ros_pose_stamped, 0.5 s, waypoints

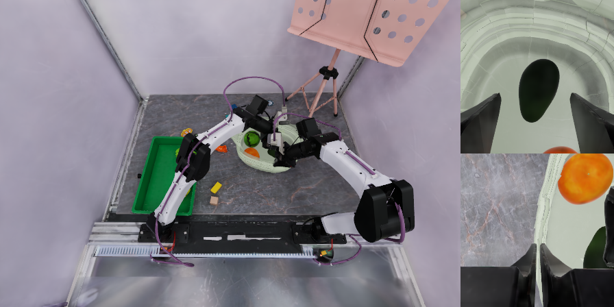R 254 -142 126, 8 73 -68, 99 -13 -2, 4. L 370 -168 113, -15 -84 -51, -99 11 12, 74. Camera -111 13 855, 49 3 -87, 1 -100 -3
right_pose: {position: {x: 0.2538, y: -0.1417, z: 0.1261}, orientation: {x: -0.692, y: -0.601, z: -0.296, w: 0.270}}
right_gripper: {position: 0.0042}
left_pose: {position: {x: 0.3697, y: -0.1685, z: 0.1127}, orientation: {x: 0.604, y: -0.627, z: 0.288, w: 0.399}}
left_gripper: {position: 0.0738}

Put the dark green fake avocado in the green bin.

right_pose: {position: {x: 0.2539, y: -0.1419, z: 0.1259}, orientation: {x: -0.692, y: -0.601, z: -0.296, w: 0.270}}
right_gripper: {position: 0.0000}
left_pose: {position: {x: 0.3713, y: -0.1879, z: 0.1115}, orientation: {x: 0.603, y: -0.622, z: 0.297, w: 0.402}}
left_gripper: {position: 0.0737}
